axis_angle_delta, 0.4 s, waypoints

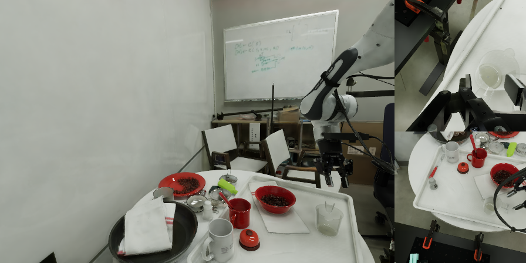R 347 -204 168, -24 52 -82, 85 52 8, 44. Camera 408 580 546, 55 -80 -24, -83 -55 -6

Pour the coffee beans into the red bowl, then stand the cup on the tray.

position: -0.3 0.4 0.7; rotation: 0.28 0.62 0.73 0.9; gripper: 4.4
